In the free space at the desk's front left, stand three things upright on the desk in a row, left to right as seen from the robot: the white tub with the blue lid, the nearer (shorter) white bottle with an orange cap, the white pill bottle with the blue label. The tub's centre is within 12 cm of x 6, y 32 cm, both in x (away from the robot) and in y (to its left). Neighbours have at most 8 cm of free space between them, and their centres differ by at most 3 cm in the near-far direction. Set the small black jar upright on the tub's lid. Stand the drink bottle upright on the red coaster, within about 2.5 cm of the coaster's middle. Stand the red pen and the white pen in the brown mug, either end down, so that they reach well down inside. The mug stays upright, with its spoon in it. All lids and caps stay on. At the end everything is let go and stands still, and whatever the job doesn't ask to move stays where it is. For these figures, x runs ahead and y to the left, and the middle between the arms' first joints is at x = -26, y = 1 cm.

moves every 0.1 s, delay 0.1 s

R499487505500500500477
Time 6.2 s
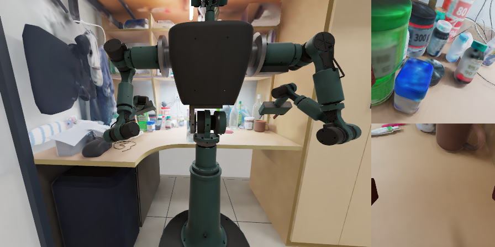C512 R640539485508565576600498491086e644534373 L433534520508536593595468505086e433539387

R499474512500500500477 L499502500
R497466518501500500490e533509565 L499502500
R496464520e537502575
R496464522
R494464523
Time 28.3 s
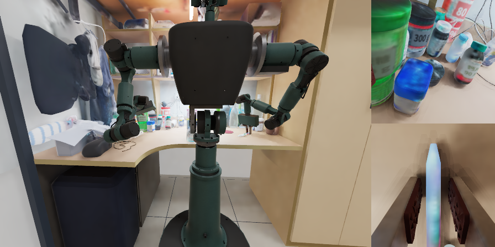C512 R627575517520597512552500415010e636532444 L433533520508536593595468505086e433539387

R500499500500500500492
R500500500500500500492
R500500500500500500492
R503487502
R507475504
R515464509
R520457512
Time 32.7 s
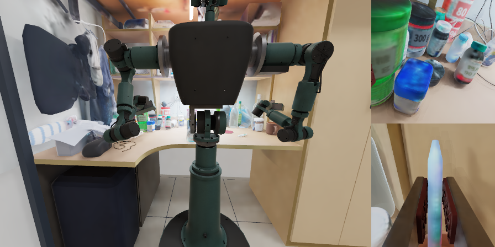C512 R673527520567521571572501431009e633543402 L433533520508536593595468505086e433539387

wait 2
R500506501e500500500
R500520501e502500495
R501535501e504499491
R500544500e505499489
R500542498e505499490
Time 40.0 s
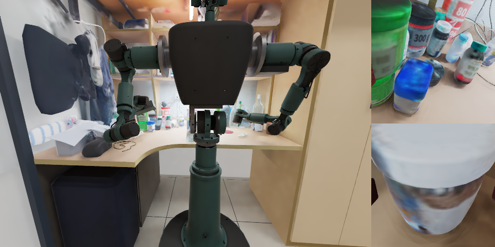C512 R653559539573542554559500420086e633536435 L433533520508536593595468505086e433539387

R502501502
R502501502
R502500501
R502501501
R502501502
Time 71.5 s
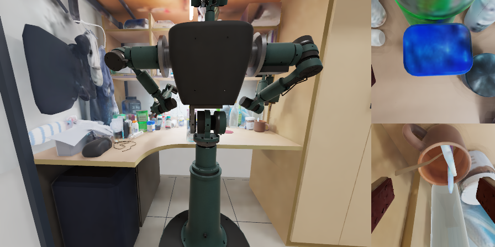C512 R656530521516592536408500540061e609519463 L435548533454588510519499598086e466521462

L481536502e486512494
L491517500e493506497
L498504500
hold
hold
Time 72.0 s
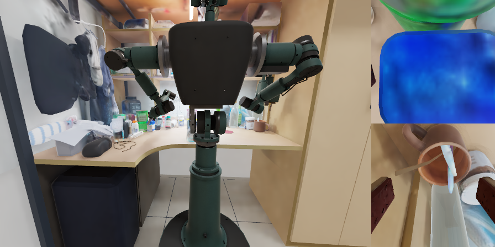C512 R656530521516592536408500540061e609519463 L430559534454588509518500598086e462524460

hold
L500500500500499500466
L500500500500499500466
L500500500500500500480
L500500500500500500489
L500500500500500500489
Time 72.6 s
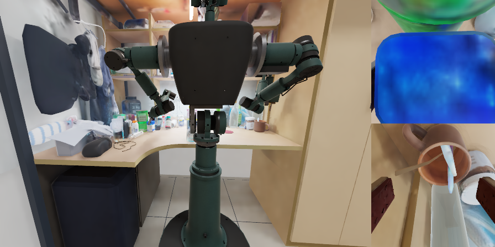C512 R656530521516592536408500540061e609519463 L430558534454588509517499599064e463524460

L500500500500500500489
L501493495
L503485491
L505485488500508500490
L507486487500516500490
L504495492500510500490
L501500497
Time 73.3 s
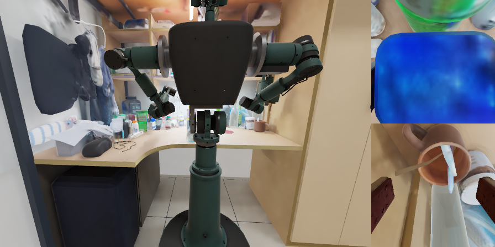C512 R656530521516592536408500540061e609519463 L432552529456588515530499595064e464526456

hold
hold
hold
L499501500500503500490e497502499
L497503498500510500490e490510492
L496506495500518500490e480518483
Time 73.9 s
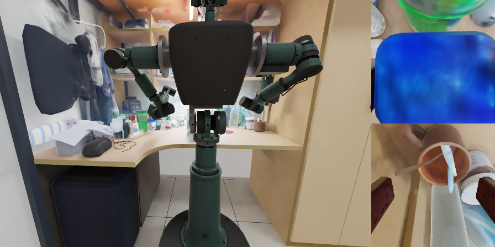C512 R656530521516592536408500540061e609519463 L432552529457588517535499594064e462528454

L499508491500526500490e473523476
L504509487500532500490e469525469
L509509483499534501490e469522467
L513507480499532501490e471518467
L514507481499526500490e477513472
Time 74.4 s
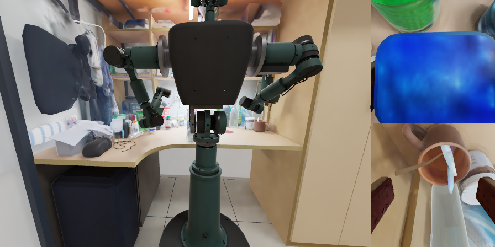C512 R656530521516592536408500540061e609519463 L435556522473588539582500557064e448539440

L510504488500516500490e485507482
L503502495500506500490e494503493
L500500498
hold
hold
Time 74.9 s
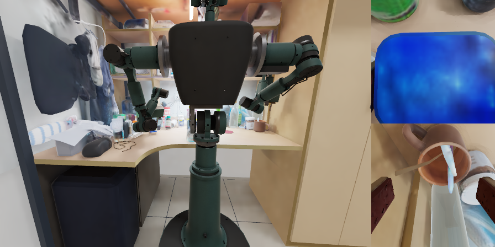C512 R656530521516592536408500540061e609519463 L438557518480588542590499545064e443542434

hold
L500502500
L500503500
L501504500
L501504501
L500503501
L500503500
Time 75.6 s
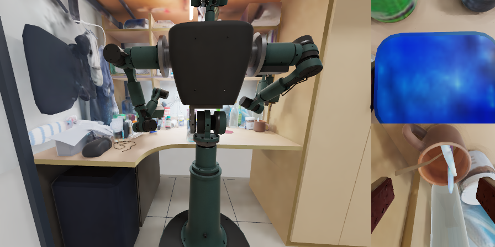C512 R656530521516592536408500540061e609519463 L438558519479588543590500544064e443542433

L500503500
L500504500
L500500500
L500500500
hold
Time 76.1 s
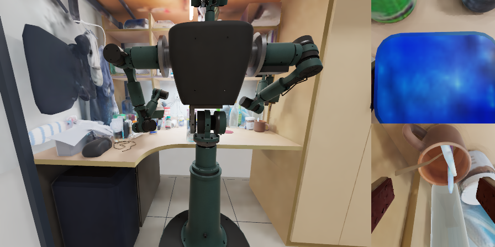C512 R656530521516592536408500540061e609519463 L438559519480588543590499544064e443542432

L500499500
L500498499
hold
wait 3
L500500500500500500523
L500500500500500500523
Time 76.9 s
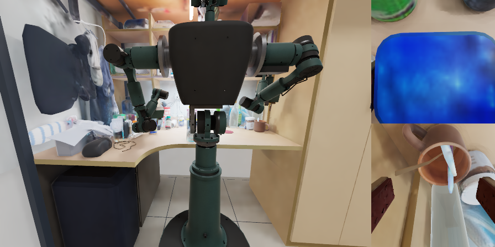C512 R656530521516592536408500540061e609519463 L437559519480588543590499544073e443542433

L500500500500500500513
hold
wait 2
L502487495
L503475490
L501471487
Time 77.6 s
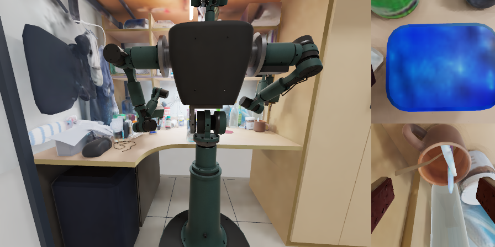C512 R656530521516592536408500540061e609519463 L438556517479588542590500544086e443542433

L499472485
L495474483503493502465
L492475482505485505465
L496487489503491503480
L499497497501498501495
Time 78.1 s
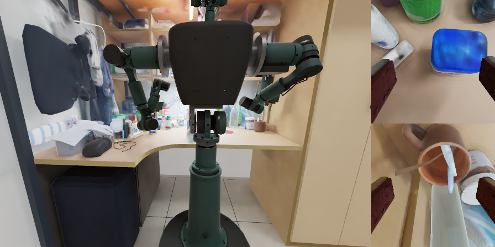C512 R656530521516592536408500540061e609519463 L436541508471585543583501555055e447541438

hold
hold
hold
hold
L493500502501495501500e500500501
L474499504504482504500e500499501
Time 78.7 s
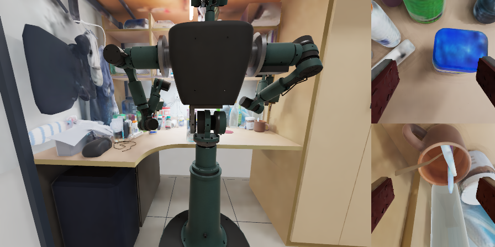C512 R656530521516592536408500540061e609519463 L435541508469585543582501558052e447541437

L455497504508469509500e501499500
L447494501511465512500e501499499
L453492497510470512500e501499499
L470494497507481509500e501499500
L488497499503492504500e501500500
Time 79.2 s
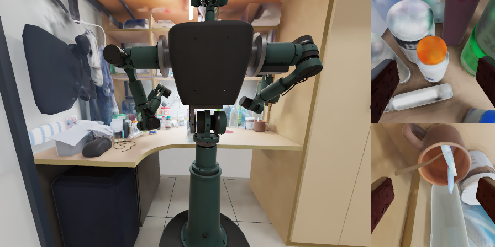C512 R656530521516592536408500540061e609519463 L413539509437571531544500590052e447541437

L498499500
hold
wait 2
L494512504e495502494
L482536511e485506483
L480542509e483507480
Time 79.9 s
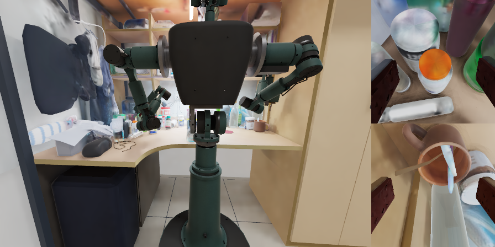C512 R656530521516592536408500540061e609519463 L408545511434569530539498592052e446541436

L490521503e492503489
L498504500
hold
hold
hold
L500500500500500500471
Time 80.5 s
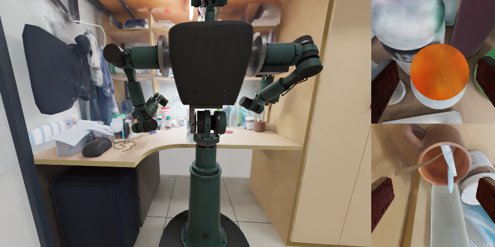C512 R656530521516592536408500540061e609519463 L406551512434569529539500592052e443542431

L500500500500500500471
L500500500500500500484
L500500500500500500486
L500501500500500500486
L500501500500500500486
L502487497
L504474494
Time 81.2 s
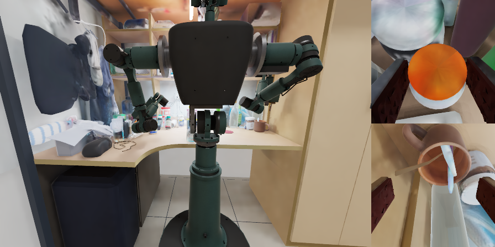C512 R656530521516592536408500540061e609519463 L406549511434570528540500592037e443542432

L509464488500508500490
L514460482500517500490
L516461478501518499490
L518463476501518499490
L510479486501510500490
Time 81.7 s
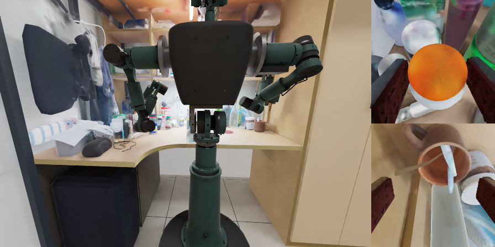C512 R656530521516592536408500540061e609519463 L414529501444570545563499578037e443542434

L502495497
hold
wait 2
L507503501499505500490e503501494
L525511505496518502490e510503478
L548519507494531503490e518504459
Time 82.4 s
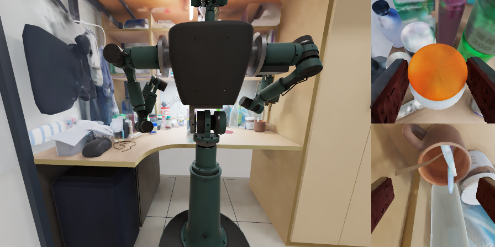C512 R656530521516592536408500540061e609519463 L419529502450569551573502569037e445542430

L564522503495537502490e524501447
L569518498497536500490e525497444
L559512495498529498490e522494454
L537506495500517498490e514494471
L514502497500506499490e505497486
